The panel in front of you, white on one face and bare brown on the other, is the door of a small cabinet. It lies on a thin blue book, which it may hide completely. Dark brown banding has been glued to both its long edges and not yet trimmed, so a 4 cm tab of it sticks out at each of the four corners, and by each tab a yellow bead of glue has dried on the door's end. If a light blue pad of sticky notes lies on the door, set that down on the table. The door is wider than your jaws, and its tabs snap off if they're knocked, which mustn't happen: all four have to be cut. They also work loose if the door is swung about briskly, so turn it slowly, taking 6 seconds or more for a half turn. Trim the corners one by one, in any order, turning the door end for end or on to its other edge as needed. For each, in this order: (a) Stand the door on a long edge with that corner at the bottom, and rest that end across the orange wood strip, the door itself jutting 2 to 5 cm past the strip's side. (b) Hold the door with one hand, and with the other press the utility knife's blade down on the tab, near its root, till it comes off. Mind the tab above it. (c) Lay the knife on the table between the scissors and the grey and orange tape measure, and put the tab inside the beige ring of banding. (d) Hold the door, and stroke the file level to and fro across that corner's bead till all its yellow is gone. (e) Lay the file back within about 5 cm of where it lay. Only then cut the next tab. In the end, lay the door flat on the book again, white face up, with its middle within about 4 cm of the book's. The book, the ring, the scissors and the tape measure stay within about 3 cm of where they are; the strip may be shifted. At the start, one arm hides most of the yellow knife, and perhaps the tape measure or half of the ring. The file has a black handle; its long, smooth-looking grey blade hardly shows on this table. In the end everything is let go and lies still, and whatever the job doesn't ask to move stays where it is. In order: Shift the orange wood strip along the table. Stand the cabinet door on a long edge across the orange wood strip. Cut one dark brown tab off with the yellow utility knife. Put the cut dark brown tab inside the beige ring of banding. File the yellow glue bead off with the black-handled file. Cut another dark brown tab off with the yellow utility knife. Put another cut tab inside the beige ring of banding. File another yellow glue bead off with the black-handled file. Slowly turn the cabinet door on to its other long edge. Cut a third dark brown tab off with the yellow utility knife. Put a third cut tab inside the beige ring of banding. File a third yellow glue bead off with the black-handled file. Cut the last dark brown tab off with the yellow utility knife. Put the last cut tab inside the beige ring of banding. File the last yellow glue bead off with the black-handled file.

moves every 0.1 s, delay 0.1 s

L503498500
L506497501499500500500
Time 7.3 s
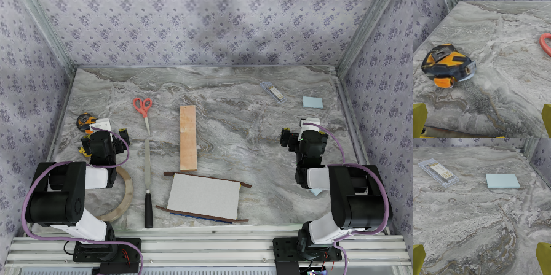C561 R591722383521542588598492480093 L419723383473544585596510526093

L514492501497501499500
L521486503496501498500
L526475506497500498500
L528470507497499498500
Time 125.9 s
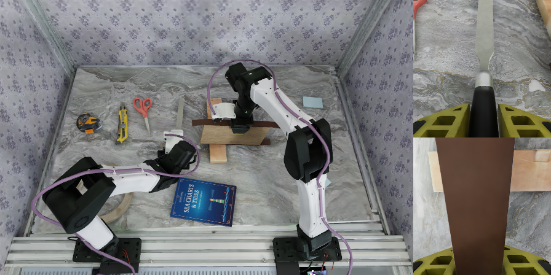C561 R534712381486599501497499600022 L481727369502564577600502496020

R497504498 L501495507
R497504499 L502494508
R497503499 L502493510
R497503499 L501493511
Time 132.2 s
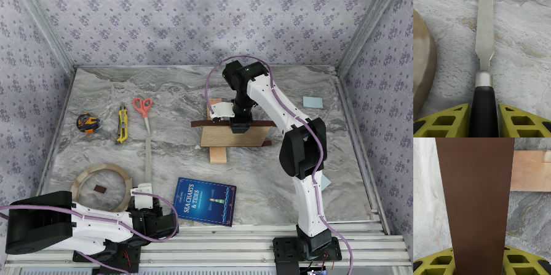C561 R533709379489599495495505600022 L458738329491562578599500511020

R498497508503501502490
R499502506
R499503505 L502500500
R498503504 L503500500
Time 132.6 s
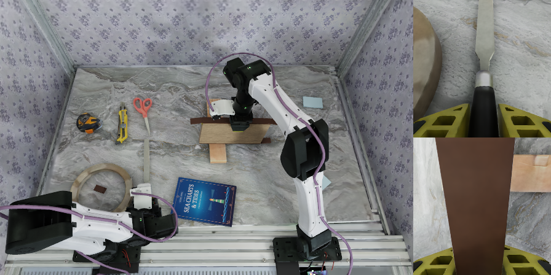C561 R533707380487599497495502600022 L457738329490562578599502511020

R498503503 L503500500
R499503502 L503500500
R500503501 L503500500
R500503501 L503500500
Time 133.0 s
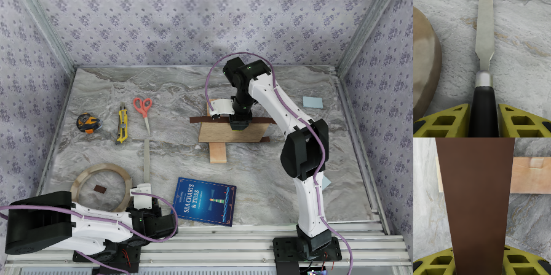C561 R532707380486599499495500600022 L458738329491562578599501511020

R500503500 L502500500
R500503500 L502500500
R500502500 L502500500
R500502500
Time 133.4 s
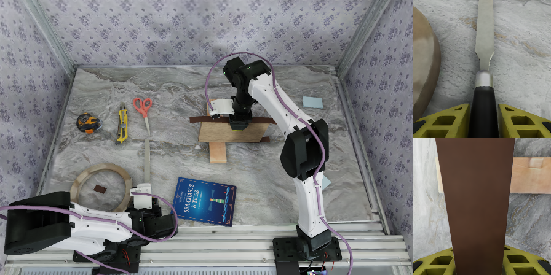C561 R532707380486599499495500600022 L458738329491562578599501511020

R500502500
R500503500
R500503500
R500503500
R500503500
R500503500 L501501500500501500523
R500503500 L501501500500501500523
R500503499 L501500500500500500519
R501503499
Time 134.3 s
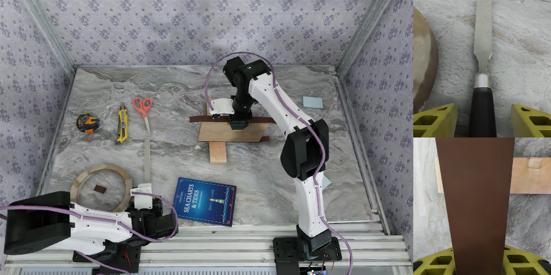C561 R532706381486599499495500600022 L458738328492563577599501510042

R501503499
R501503499
R501503499 L499497501
R501502499499501500490 L499496501
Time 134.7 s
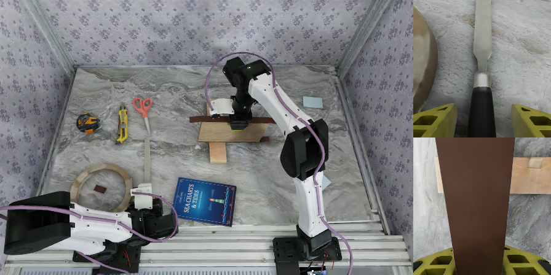C561 R532707381486599499495500600022 L458738328492563577599501510042

R501501499499504500490 L498493501
R502501499499507500490 L497489501
R502501499499510500490 L496485501
R502501499499513500490 L495483501
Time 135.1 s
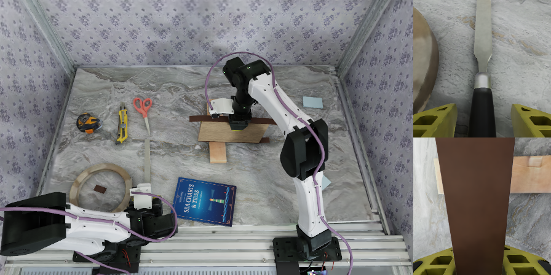C561 R532707381486599499500501600022 L458736328493563577599499510042

R502501498498515500490 L495478501
R502501498498517500490 L494473500501500504500
R502500498498519500490 L495466502500500504500
R502500498498520500490 L494462503499500505500
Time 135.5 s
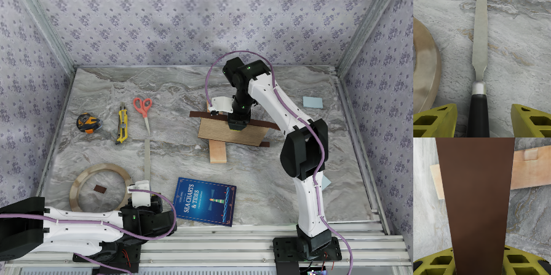C561 R532707381486599499512503599022 L459730329495563578599496510042

R502500498498520499490 L491468508497500506500
R502499498498520499490 L487476512495500507500
R502499498498520499490 L484489516492501507500
R502499499499520499490 L487496519490503506500
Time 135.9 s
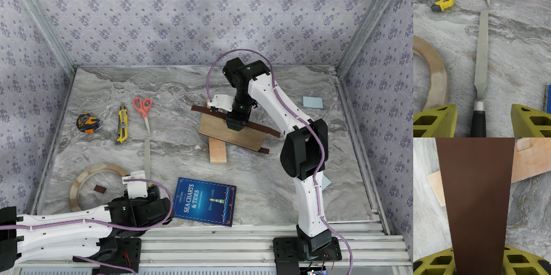C561 R532707380486599499533506594022 L456720333491564577599496515042

R503499499499520499490 L492499523489505503500
R503499499499520499490 L498498527489507500500
R503499499499520499490 L503495533489508496500
R503499499499520499490 L506493537490509494500
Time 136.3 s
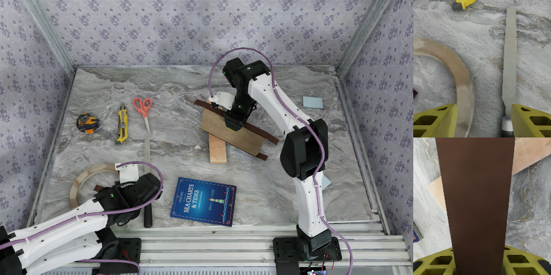C561 R532708380486599499549508587022 L448721339484571568598504520042

R503498499499519499490 L506494542489510493500
R503498498499519499490 L505496545489511493500
R503498498499514499490 L509494537493511493500
R503498498500514499490 L508493538494511493500
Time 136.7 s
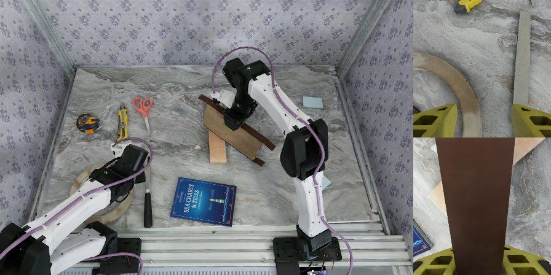C561 R531708380487599499564509577022 L444721349484582556598505521042

R503498499500514499490 L505492542494509493500
R503498499500513499490 L501493542494506493500
R504497499500513499490 L499494542493506493500
R503498499500514499490 L498495542491506493500
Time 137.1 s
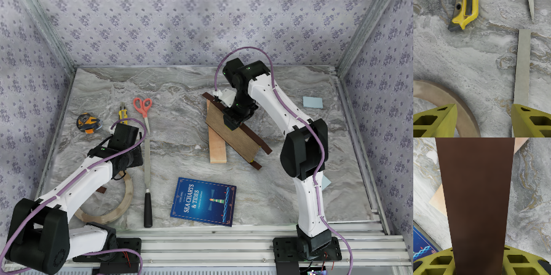C561 R531708379487599499573511568022 L442720361489587548598503518042

R503498499500512499490 L498497535491505495500
R503497499500514499490 L496500534490505495500
R504497499500516499490 L494502531488505495500
R503497499501513499490 L495502525489504495500
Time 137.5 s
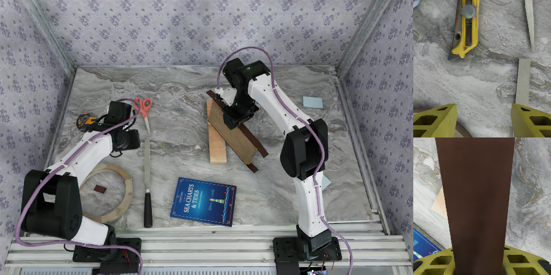C561 R531708379487599499581511558022 L439719373491591541599502517042

R503498499500513498490 L495502525489504495500
R503497499500515498490 L495503524487504495500
R504496500500517498490 L492504530486503494500
R504496501501519498490 L490505530486502494500
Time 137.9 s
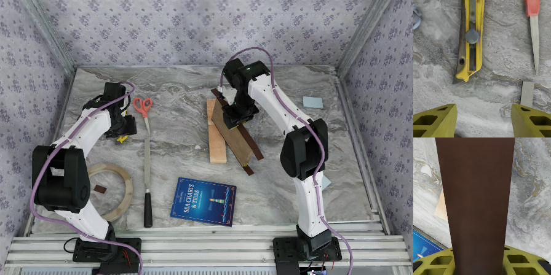C561 R531708379487599499588512545022 L435718384493595532599502516042

R504496501501519498490 L492506523486502494500
R504496501501520498490 L493506520485503494500
R504496501500520498490 L495507517485503495500
R504496501500520498490 L494508515485502495500
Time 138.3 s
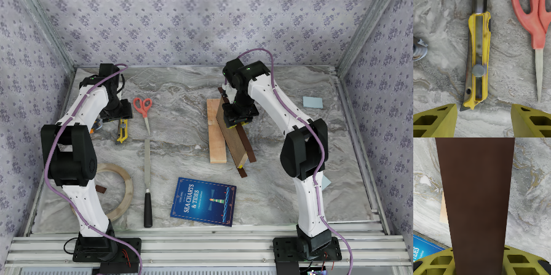C561 R530708379487599499596513526022 L430717398495597522599502516042

R504496501500520498490 L495510510486502495500
R504496501501519498490 L496511507486502494500
R504496502502514498490 L498511500488501494500
R504496502502513498490 L500515497489501495500
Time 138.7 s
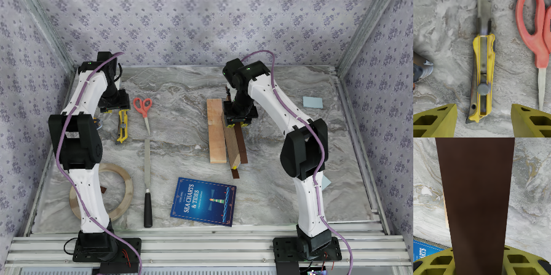C561 R530708379488599499599512508022 L427718405496599515599502516042

R504496501502512498490 L502518494489501495500
R505496501502511498490 L503519497490501495500
R505496500502509498490 L502518498491501495500
R505496500502509497490 L502517496492501495500
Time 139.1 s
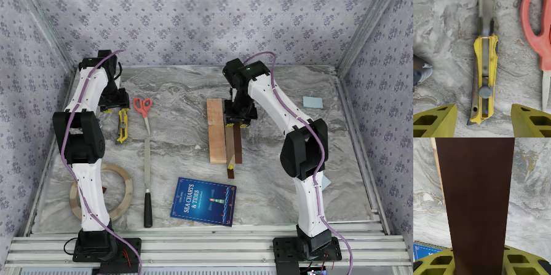C561 R530708379488599498599512499022 L427720405496599509599502516042

R505496500501510497490 L502517495492501495500
R505496500501511497490 L503518496493501495500
R504496501502509497490 L503517496494500496500
R504496502502512497490 L503515496494500496500
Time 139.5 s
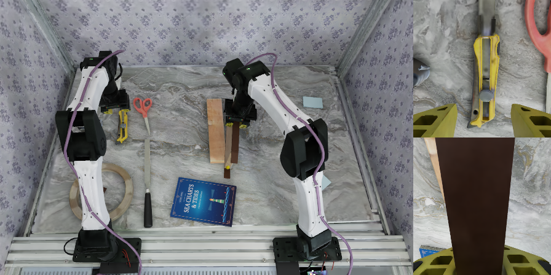C561 R530708380488599498599512489022 L427722405496600506599503515042

R504496502502515497490 L503512496495500496500
R504496502501517497490 L503511496496500496500
R504496502501518497490 L503510496496500496500
R504496502501519497490 L503510496496500496500
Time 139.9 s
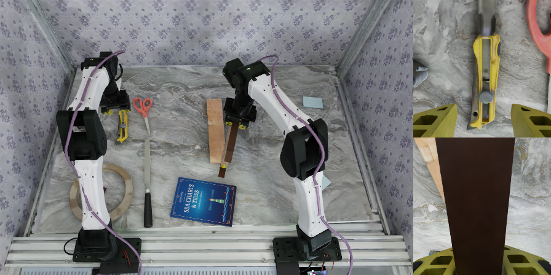C561 R530708380488599498596511475022 L427723406497600505599503515042

R504496502501519497490 L503510496496500496500
R504496502501519497490 L502507497497500497500
R504496502501519497490 L501501499
R504496502501519497490 L501497500
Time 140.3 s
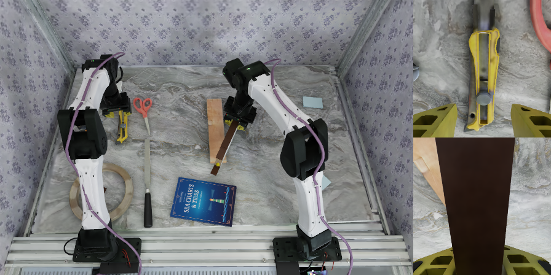C561 R529708380488599498590510458022 L427726404500600501599500516042

R504496502501520497490 L501497501
R504496502500520496490
R504496502500520496490
R505496502500519496490
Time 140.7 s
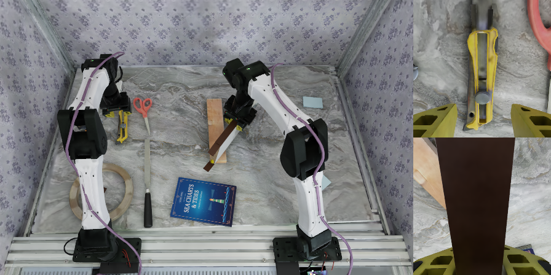C561 R529708380488599498580509441022 L428726404500600501599499515042

R505497501500519496490
R505498500499519496490
R505498500499520496490
R505498500499520496490
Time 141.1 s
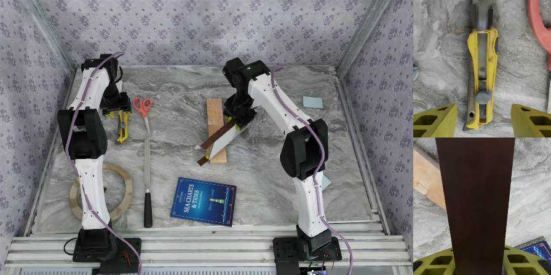C561 R529707381488599499568507427022 L428726404500600501599499515042

R505498500499520496490
R506498500499519495490
R505498500499519495490
R505498500499519495490
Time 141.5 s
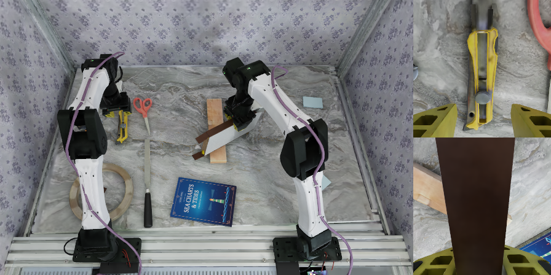C561 R529707381488599499553505415022 L428726404500600501599499515042

R506499499498520495490
R506500498498520495490
R506500498498520495490
R506500498498519495490
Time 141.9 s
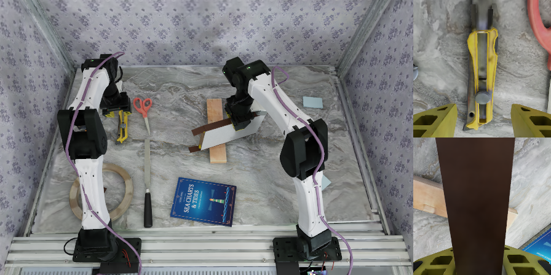C561 R529707382488599499536504407022 L428726404500600501599499515042

R506500498498519495490
R506500498498518495490
R506500498498517495490
R506500498498515495490
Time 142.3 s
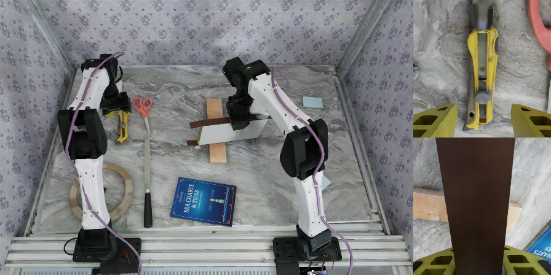C561 R529707382488599499517501401022 L428726404500600501599499515042

R506499498498513495490
R506499498499509495490
R507499497499507495490
R507499497499504495490
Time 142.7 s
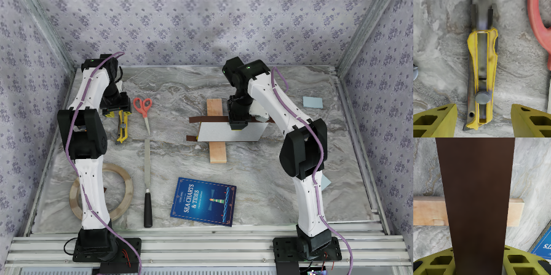C561 R529707383488599499507499400022 L428726404500600501599499515042

R507499497500502495490
R507499497500501495490
R507500497500500495490
R506499497500500496490
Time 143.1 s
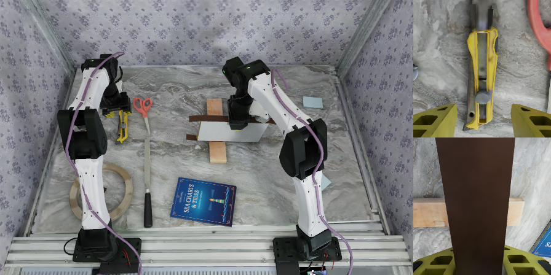C561 R529707383488599498504499400022 L428726404500600501599499515042

R505499497500500496490
R503499498
hold
hold
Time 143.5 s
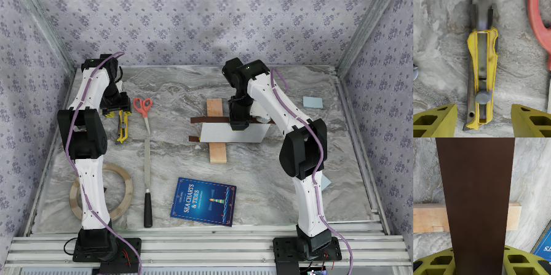C561 R530707382492600498504498400022 L428726404500600501599499515042

hold
hold
hold
hold
R498499502 L500502500500501500513
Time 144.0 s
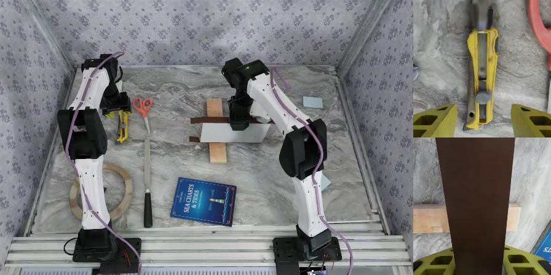C561 R530707382492600498504498400022 L428726404500600501599499515042

R498499503501500501490 L499505500500501500513
R497501504502500502490 L499512500500501500507
R497504504502500502490 L499519500499502500500
R497507504502500503490 L499527500
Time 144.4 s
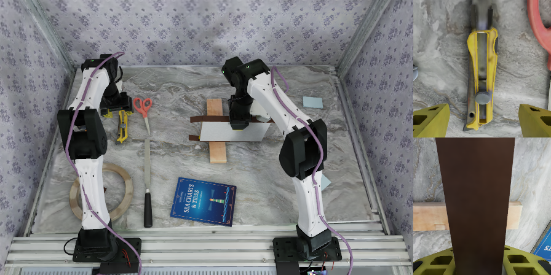C561 R530706382492600499504499400022 L428726404500600501599499515055

R497509504502500503490 L499530501499503500500
R497509503502500503490 L499528501
R498507503502500503490 L499528502
R498505503503500503490 L499529501499502500500
